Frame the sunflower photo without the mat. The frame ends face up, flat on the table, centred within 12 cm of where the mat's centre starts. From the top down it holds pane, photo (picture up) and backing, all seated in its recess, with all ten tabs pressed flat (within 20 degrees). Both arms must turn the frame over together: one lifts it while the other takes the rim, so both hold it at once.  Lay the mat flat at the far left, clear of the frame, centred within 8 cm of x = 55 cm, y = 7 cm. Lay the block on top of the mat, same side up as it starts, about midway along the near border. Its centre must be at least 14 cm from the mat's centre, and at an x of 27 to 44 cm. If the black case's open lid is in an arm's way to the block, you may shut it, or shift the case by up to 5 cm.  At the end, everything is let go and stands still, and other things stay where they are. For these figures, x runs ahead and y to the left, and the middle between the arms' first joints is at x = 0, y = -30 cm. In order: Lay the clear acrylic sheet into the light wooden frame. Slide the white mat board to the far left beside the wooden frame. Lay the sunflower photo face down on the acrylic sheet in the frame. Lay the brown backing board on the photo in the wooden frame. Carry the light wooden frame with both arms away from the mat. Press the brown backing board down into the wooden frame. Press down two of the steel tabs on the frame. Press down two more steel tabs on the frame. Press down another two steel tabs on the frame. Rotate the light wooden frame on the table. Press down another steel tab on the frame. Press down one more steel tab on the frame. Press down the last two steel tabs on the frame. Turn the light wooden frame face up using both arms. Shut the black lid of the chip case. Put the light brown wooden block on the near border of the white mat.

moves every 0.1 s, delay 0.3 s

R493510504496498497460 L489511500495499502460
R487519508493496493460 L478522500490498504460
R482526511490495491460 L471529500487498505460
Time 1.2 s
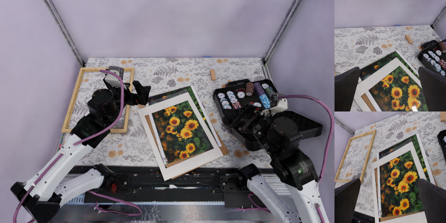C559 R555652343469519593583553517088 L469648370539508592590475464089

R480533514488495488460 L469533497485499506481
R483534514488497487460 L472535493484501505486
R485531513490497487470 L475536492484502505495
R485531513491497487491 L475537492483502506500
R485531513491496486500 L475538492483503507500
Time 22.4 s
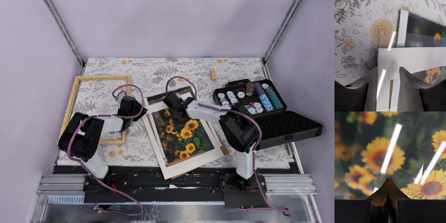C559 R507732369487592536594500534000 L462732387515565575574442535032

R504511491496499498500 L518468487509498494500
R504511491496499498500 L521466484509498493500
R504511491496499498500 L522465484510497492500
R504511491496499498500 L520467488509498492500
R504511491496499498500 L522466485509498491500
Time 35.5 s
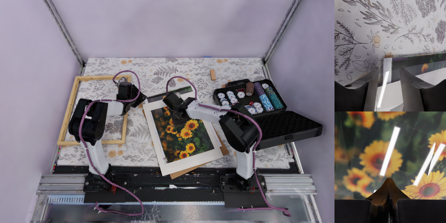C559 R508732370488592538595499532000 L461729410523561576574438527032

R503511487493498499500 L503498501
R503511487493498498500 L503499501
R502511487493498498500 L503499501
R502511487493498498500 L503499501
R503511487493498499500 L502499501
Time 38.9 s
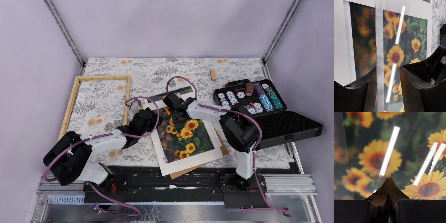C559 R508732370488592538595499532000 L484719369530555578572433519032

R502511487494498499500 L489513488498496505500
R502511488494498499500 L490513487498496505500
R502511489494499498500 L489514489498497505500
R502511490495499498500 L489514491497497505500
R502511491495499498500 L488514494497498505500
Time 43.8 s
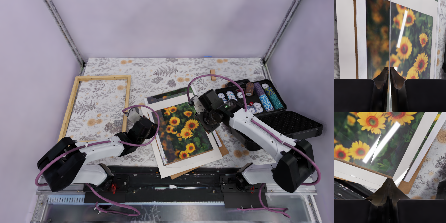C559 R540703347473592529574501567000 L481718362524558578574438524003

R498493495500491501500 L498469496495499511498
R497493498501494502500 L500466497496499510498
R497492500502495502500 L502463499496499509498
R497491501503496503500 L505454500497499509498
R497492502503498502500 L507461501499499505498
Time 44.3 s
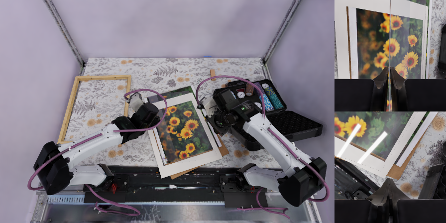C559 R546699343471592526567501574000 L482699363515565575582450527003

R497492503503499502500 L503462500498499507498
R498492503503500502500 L500462498497499509498
R499494503 L501456500497499509498
R500496501 L501449500499499509498
L496450497498499510498
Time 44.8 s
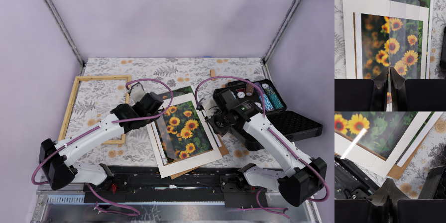C559 R545698343469591526564501577000 L482686362507570571588462529003

L495456497498499511498
L489458499497499512498
L482460502497499513498
L484468503498499510498
L475474509500497507498
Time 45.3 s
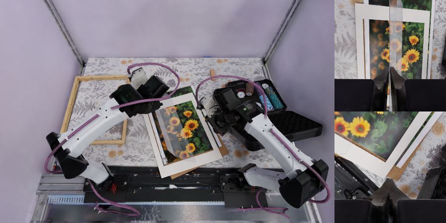C559 R545697343467591527564500577000 L481669363498573568592475530003

L466479514501496504498
L469479518503495500498
L470479522505496498498
L472481522505498496498
L470482524506498494498
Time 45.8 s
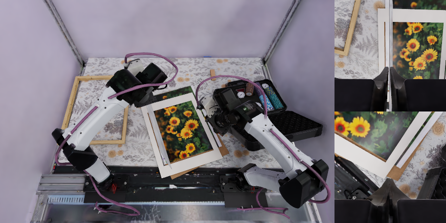C559 R545697343467591527564500577000 L469662364485577562594493532003

L479482520507499492498
L481482521509500492498
L482483525509501492498
L476484530509500493498
L482483529510499493498
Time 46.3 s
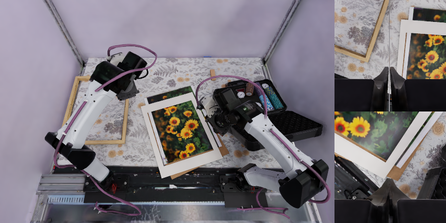C559 R545697343467591527564500577000 L453662368478579558593499537003

L482483529511500493498
L480482530511500494498
L472482532511500495498
L476481530512498495498
L477481532512499496498
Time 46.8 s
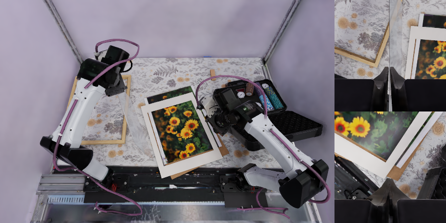C559 R545697343467591527564500577000 L442662373478581555593499537003

L475481534513500497498
L468481537512499498498
L473481536513498499498
L475482538512499499498
L475483540511500499498
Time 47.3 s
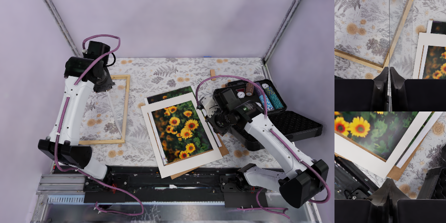C559 R545697343467591527564500577000 L428662377477581554592499540003

L469483542511500498498
L474484538511499498498
L475484537511500498498
L475483537511501498498
L470483539511501499498
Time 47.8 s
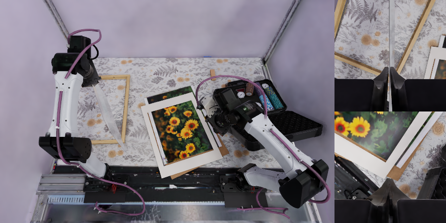C559 R545697343467591527564500577000 L414662384472581552590502544003

L472484536511500499498
L477484533511500499498
L483484532511501499498
L484483531511501499498
L485484529511500499498
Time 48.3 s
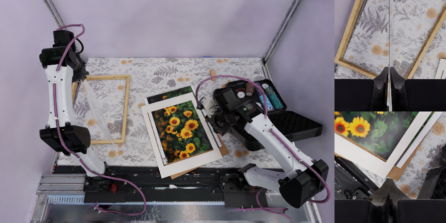C559 R545697343467591527564500577000 L402662389470581551589504545003

L486484526511500499498
L490484524511500499498
L492483523511500499498
L492483523511500499498
L492483523511499499498
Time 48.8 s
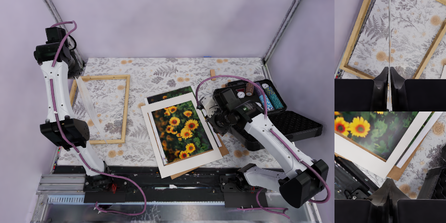C559 R545697343468591527564500577000 L396662393470581551589505545003

L491483523511499499498
L494484522511499499498
L496484520511499499498
L499484519512500499498
L499484519512500499498
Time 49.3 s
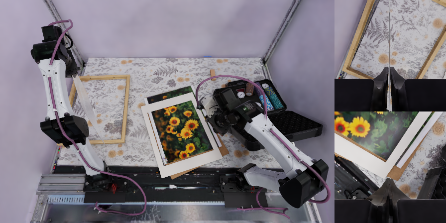C559 R545697343468591527564500577000 L393662395470581551589505545003

L499484519512499499498
L499484519512499499498
L499484518511499499498
L499484517511499500498
L498486515509499500498
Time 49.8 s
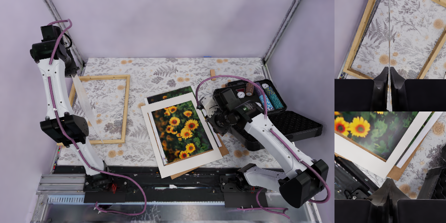C559 R545697343468591527564500577000 L393662395471581551590505544003

L498492512507498500498
L499495507504499500498
L499499503
hold
L500502499
